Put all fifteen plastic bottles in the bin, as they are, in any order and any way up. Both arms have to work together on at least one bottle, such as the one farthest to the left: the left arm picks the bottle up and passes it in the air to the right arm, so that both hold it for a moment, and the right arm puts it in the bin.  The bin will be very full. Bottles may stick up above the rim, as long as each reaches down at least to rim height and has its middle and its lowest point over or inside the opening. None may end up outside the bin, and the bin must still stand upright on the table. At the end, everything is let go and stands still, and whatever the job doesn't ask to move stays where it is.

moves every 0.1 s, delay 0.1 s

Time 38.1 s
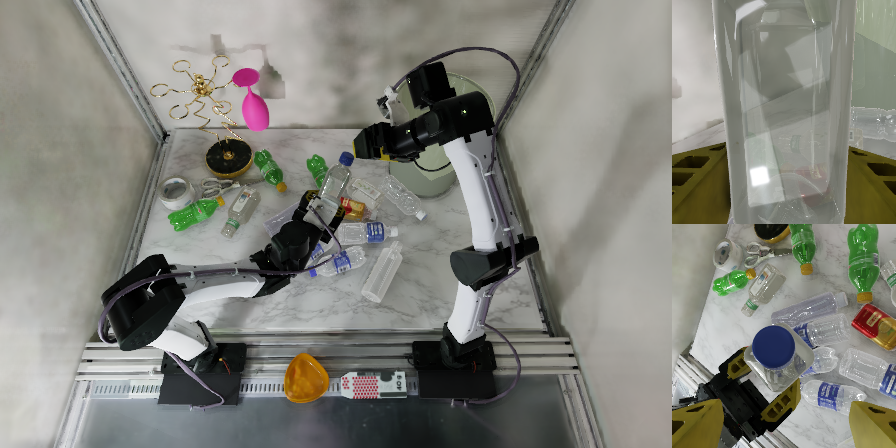C560 R516651378437574524576553537062 L498681374539509592588527460050

R481505511505502502500
R484498511506503503500
R487496511506504503500
R487495509505503503500
R488496508504503503500
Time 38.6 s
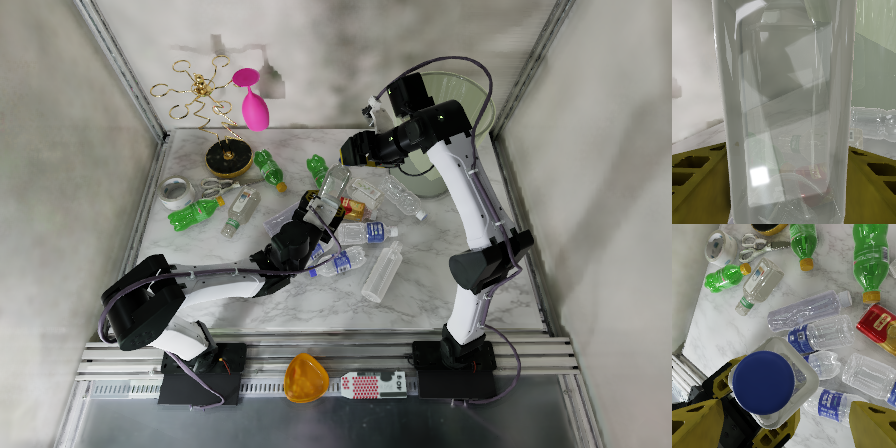C560 R510658381438575523577552538062 L498681374539509592588527460050

R489496507504503502500
R490498507503503502500
R490498506503503502500
R490498506503503502500
R492497506503503502500
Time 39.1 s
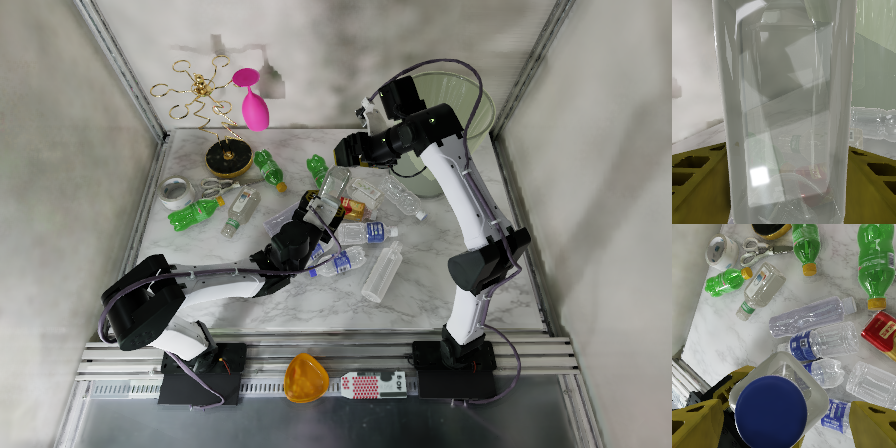C560 R506660382438574524577552538062 L498681374539509592588527460050

R494494505503502502500
R496493504503502502500
R496493504502502502500
R497493503502502502500
R497493503502502502500
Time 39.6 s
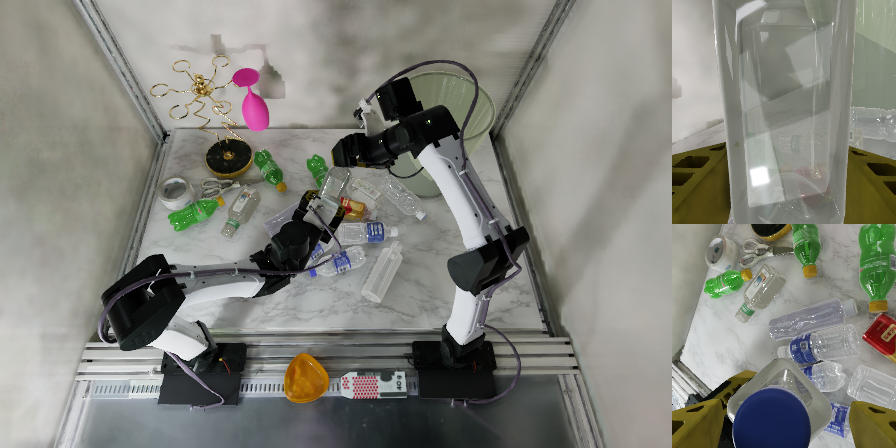C560 R505660383437574525576552538062 L498681374539509592588527460050

R497493503502502502500
R497494502
R499495501
R500496500
R501497500
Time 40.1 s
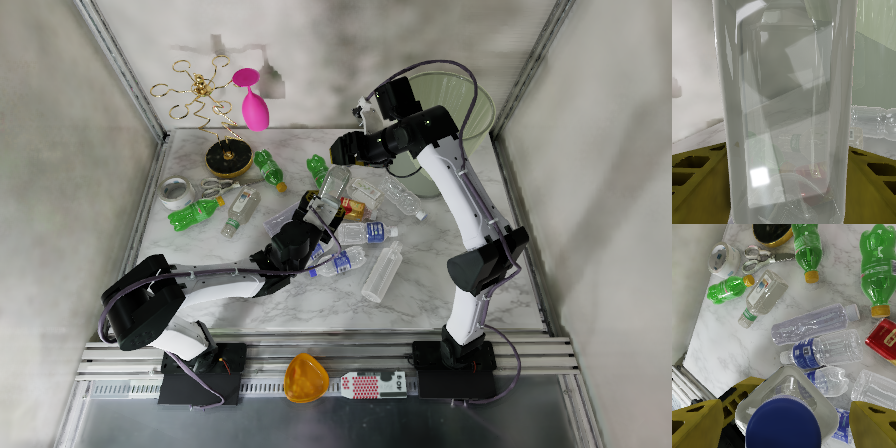C560 R505660383437573526576552538062 L498681374539510592588527460050

R501497499
R501497499
R501498499
hold
hold
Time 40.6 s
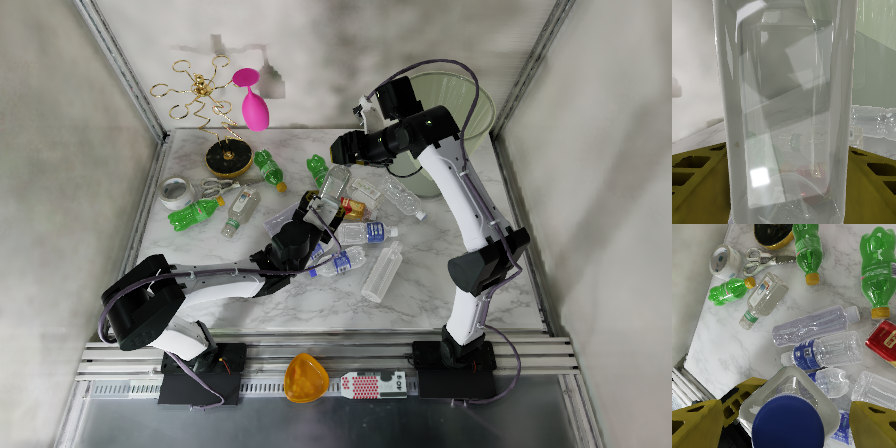C560 R505659383437572527576552538062 L498681374539510592587527460050

R500500500500500499460
R500500500500500499460
R500500500500500500478
R500500500500500500493
R500500500500500500494
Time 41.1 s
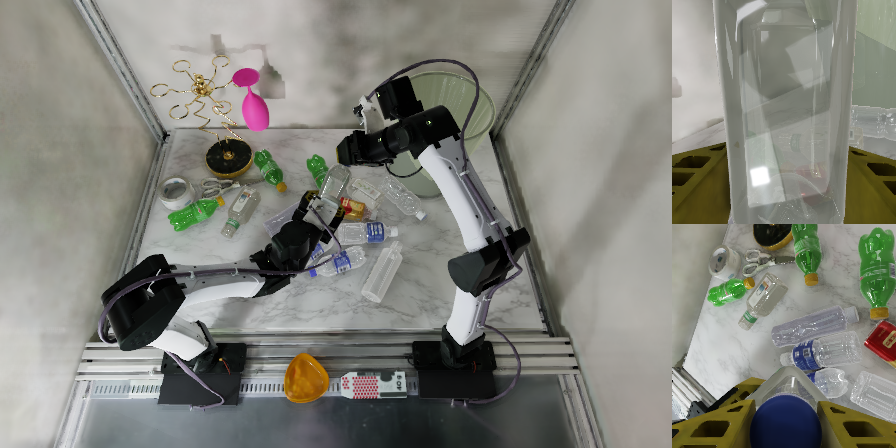C560 R505659383437573527577552538029 L498681374539510592588527460050

R499500500500500500494
R499500500500500500504
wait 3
L500500500500500500534
L500500500500500500534
L500499500500500500523
hold
hold
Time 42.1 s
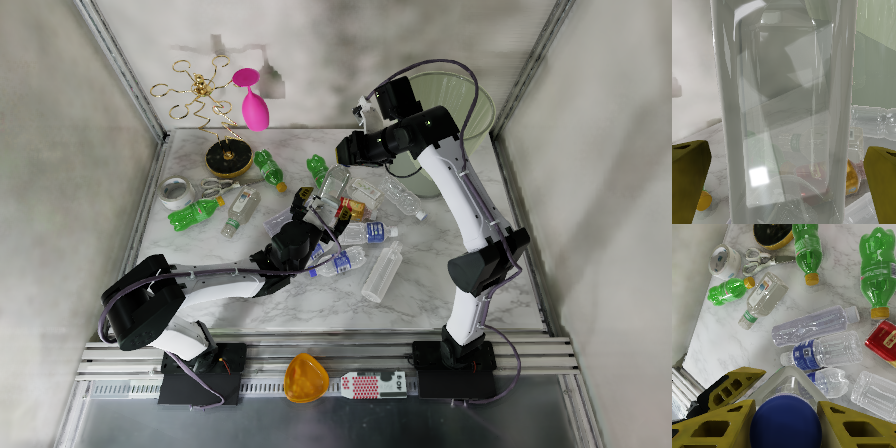C560 R504659383437573527577552538029 L498681374539510592588527460082

hold
L494502493499498501500
L489504486498497502500
R508495505503501499500 L483508474496498503500
R516490509506502498500 L476513466494498504500
R517490510506502498500 L478515472494497504500
R524485513509503497500 L478519482491497505500
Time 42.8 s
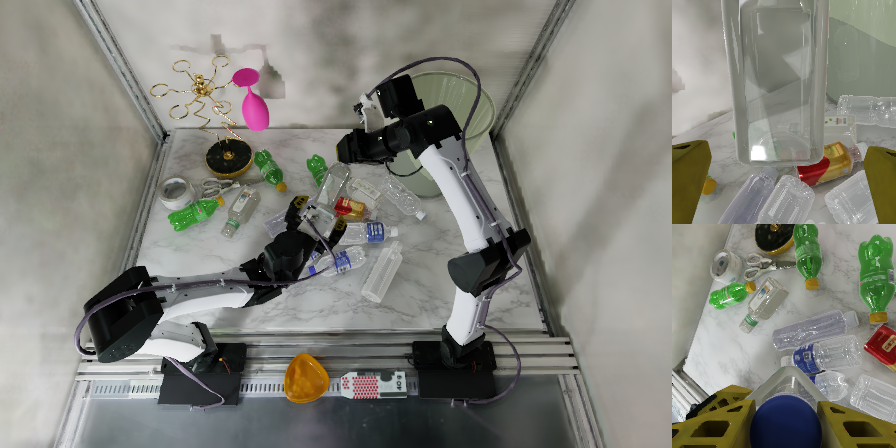C560 R505657384437572530577551539029 L494681366540512591586528458082

R531480516511504497500 L477524491488497507500
R534476517513504497500 L475528493486497508500
R537474517514505497500 L476527496485497507500
R537472515514505496500 L477527501485498507500
R537469516515505497500 L478526503485498506500
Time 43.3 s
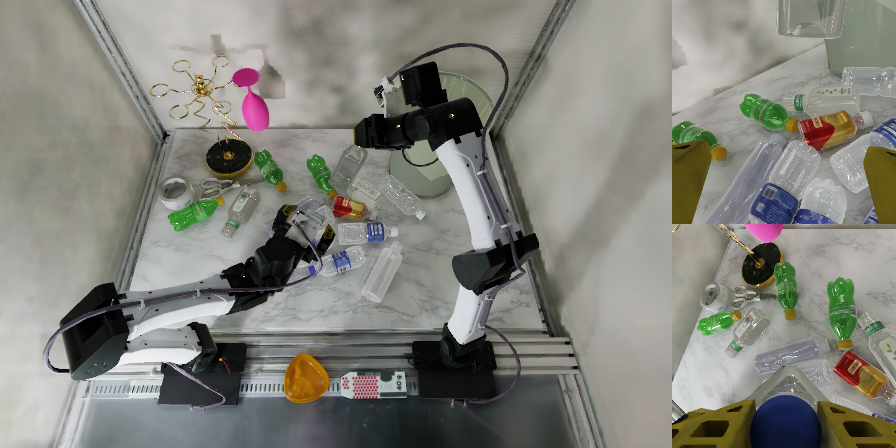C560 R515649391441568543580546539029 L487685362537524590586528457082

R527476511512502497500 L486517502489499504500
R527481511511502497500 L489511503490499502500
R528480513512503496500 L489506505490499501500
R534474517514504497500 L485504509489498501500
R527477514512503497500 L489502506492498500500
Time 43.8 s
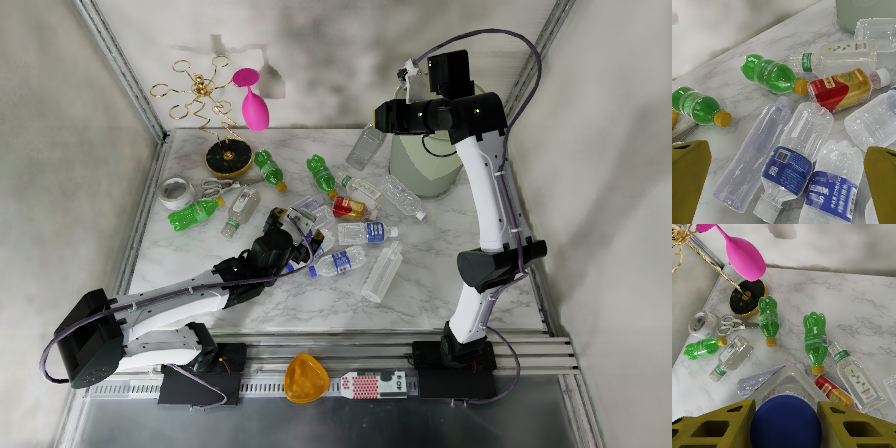C560 R526640397444562556583539539029 L481692364533539586585528455082

R527478516513503497500 L490503505491499501500
R527481519513503497500 L489505506490498501500
R532478524514504497500 L485504510489497501500
R526480520512503497500 L489503508492498501500
R525480523513502497500 L490507507491498502500
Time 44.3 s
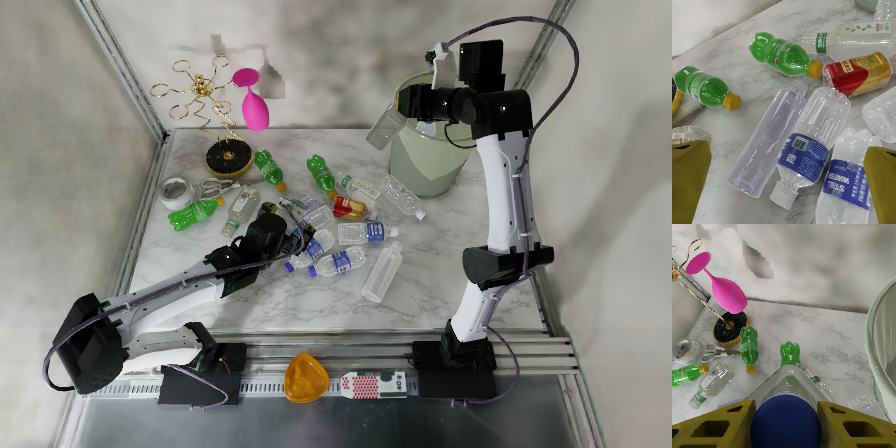C560 R538630401450553568586533538029 L475692367529548583586525456082

R526490529511502496500 L489510508490498503500
R531494536511503496500 L486511512488497503500
R525498532509502496500 L490510509490498502500
R524500531509501496500 L490512508489498503500
R526502533509501495500 L490513508489498503500
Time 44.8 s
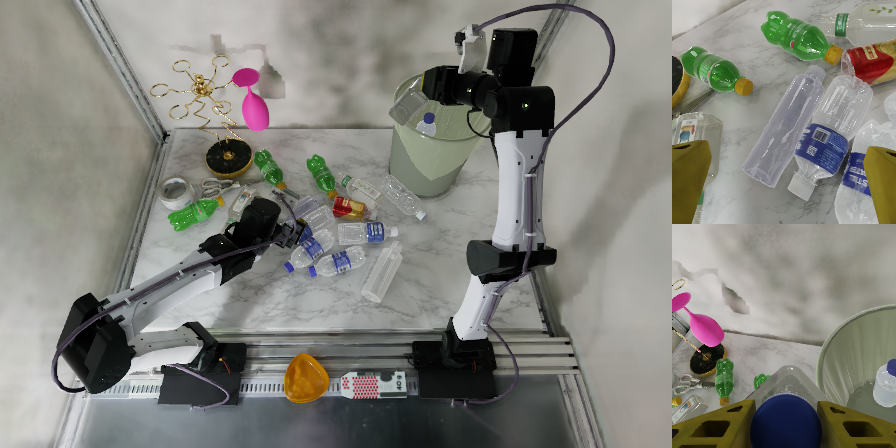C560 R550623408457544579590525535029 L470694371524557578587523456082

R532504538509501494500 L486513512488497504500
R528508535506501495500 L489512509490498503500
R523519535503500494500 L489512508490499503500
R519527533500499494500 L489513508489499504500
R522532535499499494500 L486513511488498504500
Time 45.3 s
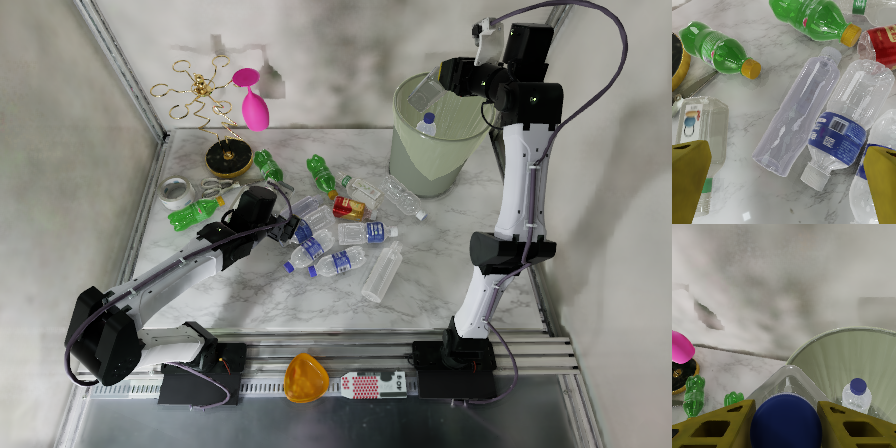C560 R559623415463541583593519532029 L465696375520565573588521458082

R521534534498499495500 L489512509490499504500
R517542534495498495500 L488513507489500505500
R511546532493497496500 L488514507488500505500
R509552533492497496500 L485514510488499505500
R508545528493497497500 L488513508489499505500
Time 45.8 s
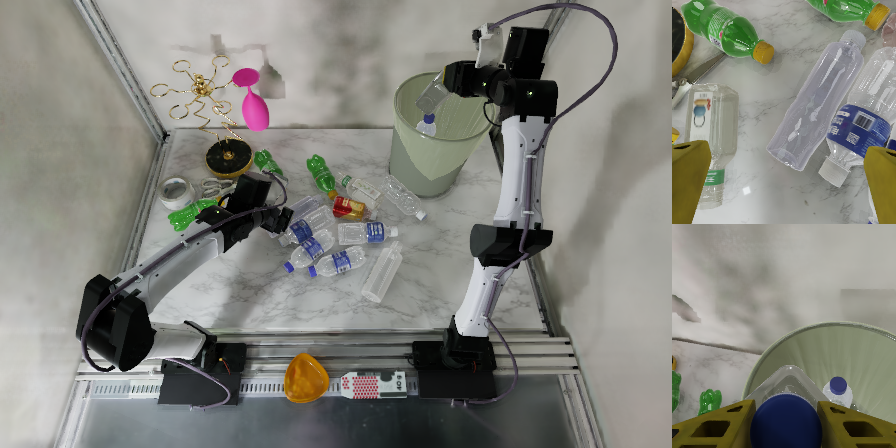C560 R565633424466546582594516530029 L460698379514573566589519459082

R506545525493497497500 L487515507489500505500
R504549525492497497500 L487515507488500505500
R502557528490497497500 L483516509487499505500
R502554526490497498500 L487515506488499504500
R500557525490498497500 L487516506488500504500
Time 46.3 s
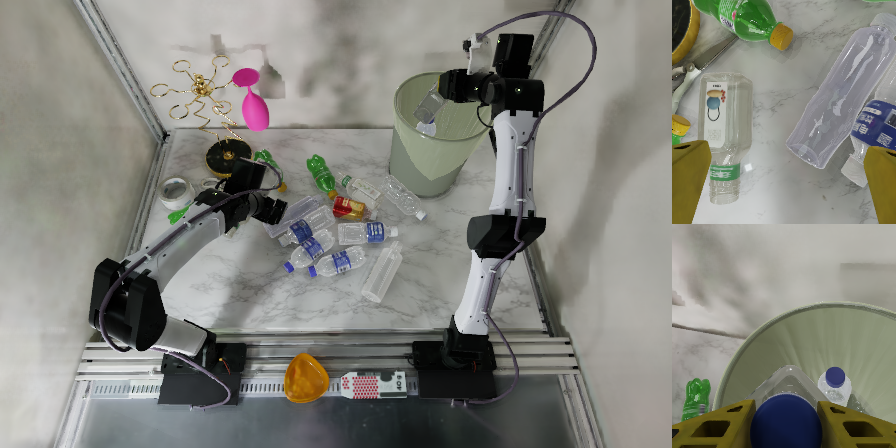C560 R566647432466555576594517530029 L454701385509581558590519461082

R499554522491498497500 L486517506487500505500
R497554520491498496500 L483517508486499505500
R496550520492497496500 L486516505488500504500
R494560522490498494500 L486517503487500504500
R494563522490498493500 L485518503486500504500
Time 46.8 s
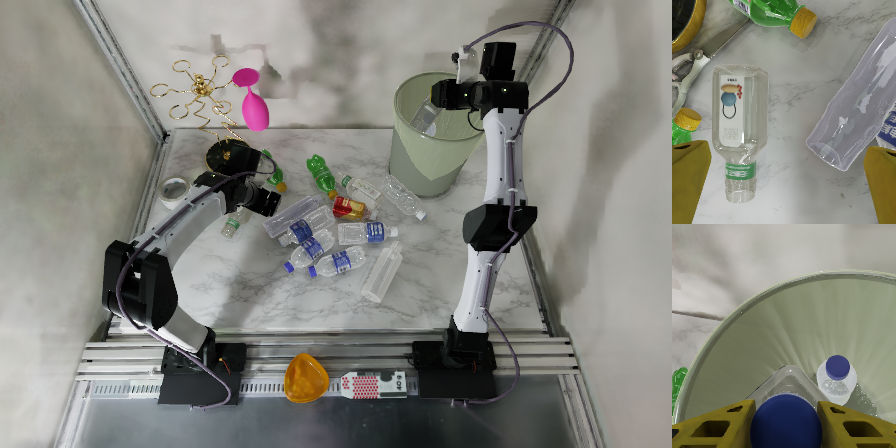C560 R565660437466562571594518529029 L449704388504587550590518461082

R493561522491498492500 L483519507484499505500
R495550518493498493500 L485518503486500504500
R495552518493499492500 L485519501485500504500
R495552517494499490500 L484520499484500504500
R492556519494499488500 L481520503483499504500
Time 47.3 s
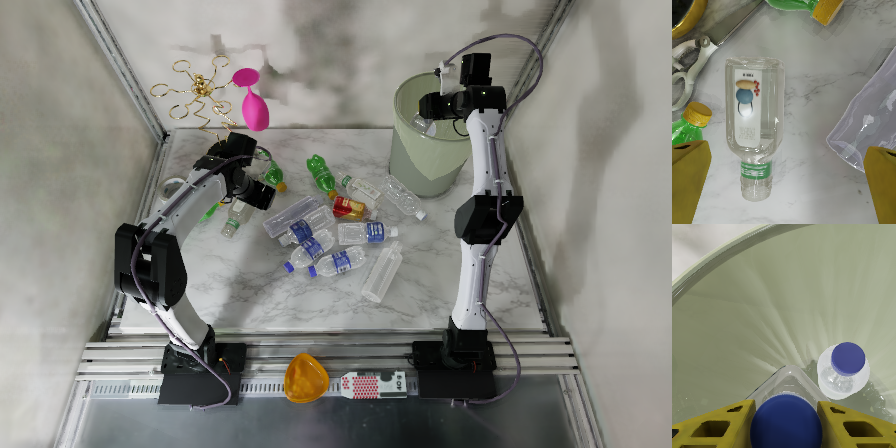C560 R562675441470570565595514528029 L444706393500592540591517462082

R494549517495499490500 L485519499486500504500
R496552517495499490500 L486519497486500504500
R499547517496500491500 L487518495486500503500
R500543517498500491500 L487518499487500503500
R498544516497499491500 L486518497487500503500
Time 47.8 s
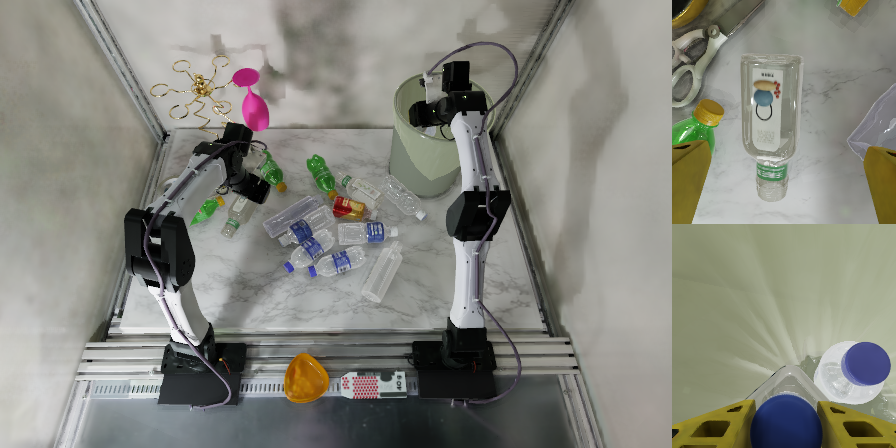C560 R559685445477575562596508527029 L439709397496595532591516463082

R498542514497499492500 L489518494487500503500
R499540511496499493500 L492516493489501502500
R501535509497499495500 L493515494490500502500
R501532507497499496500 L492515494490500502500
R501531507497498497500 L492515496491500502500
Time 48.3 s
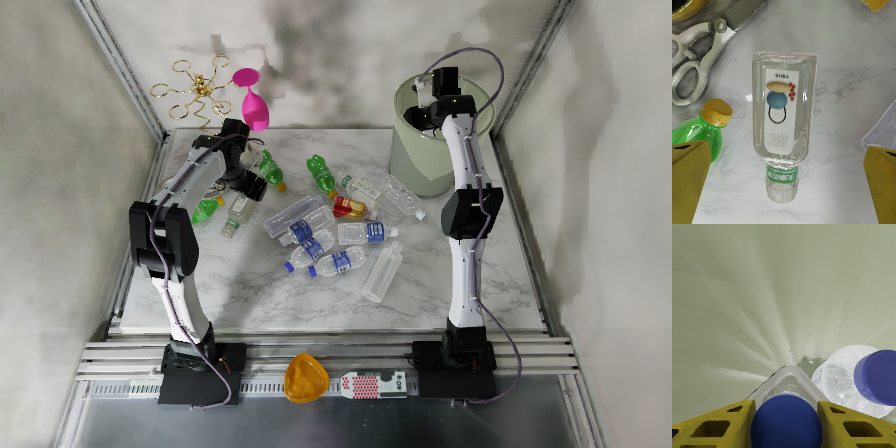C560 R558692447480576562596503527029 L437710398495596527592515463082

R501534504496498497500 L491515496491500502500
R500536504496498497500 L491515495490500502500
R500538503495498497500 L492514496491500502500
R500529502496498497500 L494514494491501501500
R500522503498498497500 L495514492492501501500
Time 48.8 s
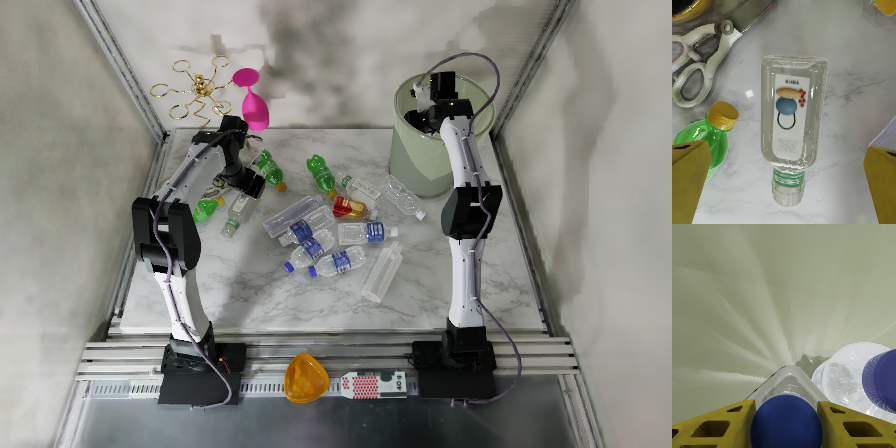C560 R558696448481577560596503527029 L435711400494597525592515463082

R500522503498498497500 L496514491492501501500
R500522502497498497500 L496513492492501501500
R500522501497498498500 L496513492492501501500
R500521501497498498500 L497512493493501501500
R500521501497498498500 L498507494496500501500
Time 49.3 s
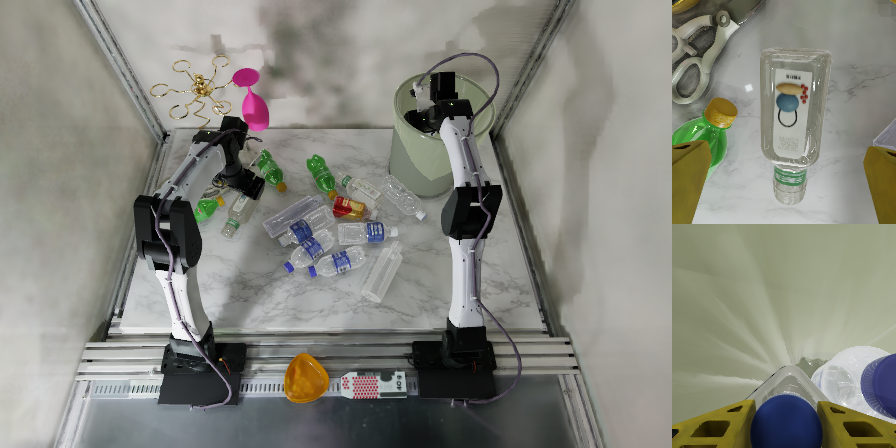C560 R558697448481577561596502527029 L434713399493598520591514462082

R500516500497499498500 L500502497
R500513501
R500511500
R500505500
hold
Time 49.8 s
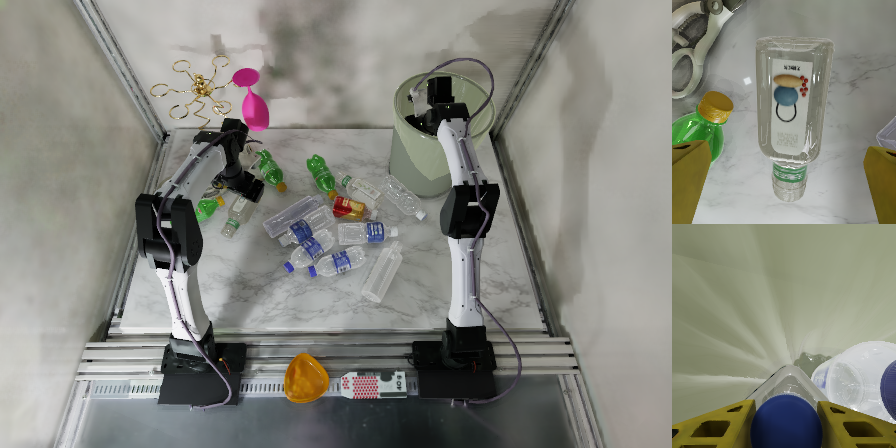C560 R558702449482579558596501529029 L434714398493598518591514462082

R500497499
R500497499
R500497499
R500498499
R500498499
R500498500
R500498499
R500498499
R500498500
R500498500500500501514 L500505502
R500498500500500501514 L500510504501500499500
R500498500501500501510 L501521506
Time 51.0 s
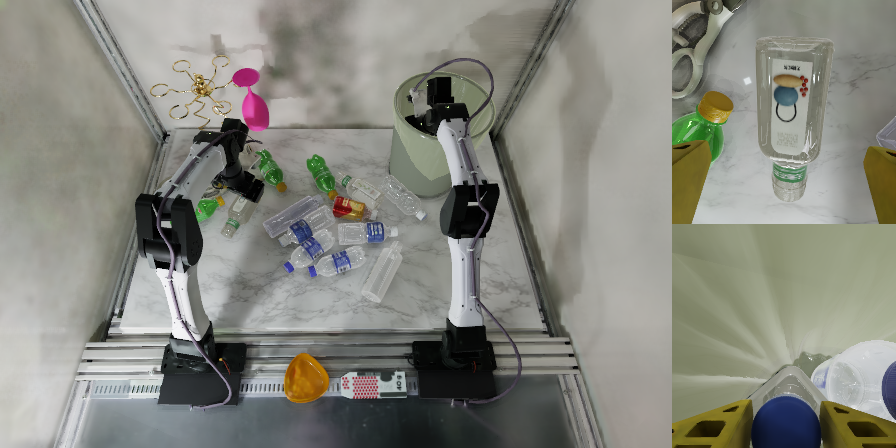C560 R558702449482579558596501529037 L434714398493598518591514462082

R500498500 L502532507500501500500
R501498500 L502539511
R501497500 L502543513501502500500
R502489494499500500500 L502542514
R503480488498500500500 L502539514503502499500
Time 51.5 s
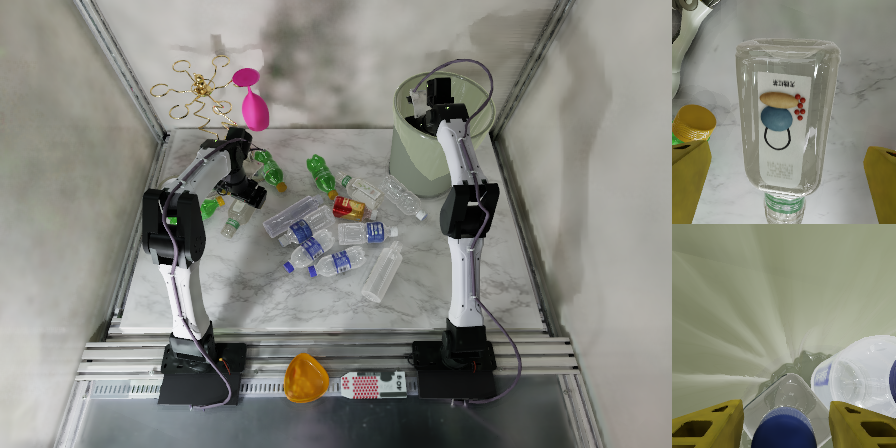C560 R558703448482580558596501528042 L434725399492599515591513461082

R508465486500502501500 L502530513503502499500
R513455485502503502500 L501523510503502499500
R516450483503505503500 L501519508502502499500
R520440481505506504500 L501515506
R524432481507508504500 L501513505
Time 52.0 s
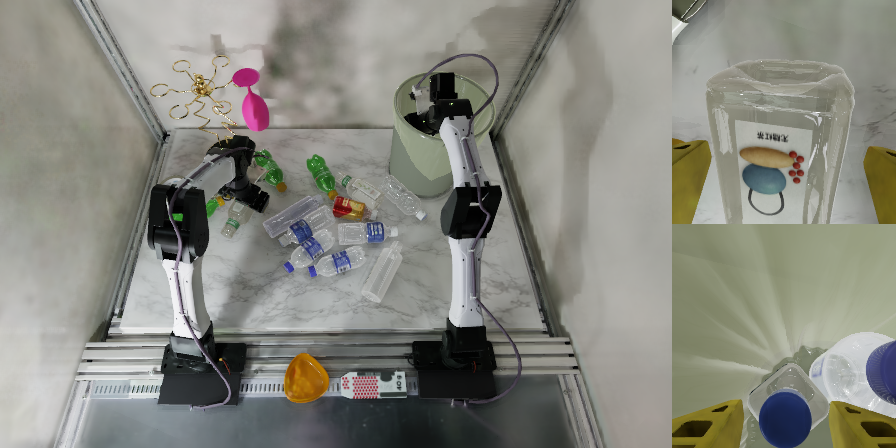C560 R559697446482579558596502527042 L435733401492598517591514461082

R525431480508509504500 L500511503
R518446483506507504500 L500509503
R515452478504507503500 L500509502
R514456474503508502500 L500509502
R516454469503510502500 L500509501
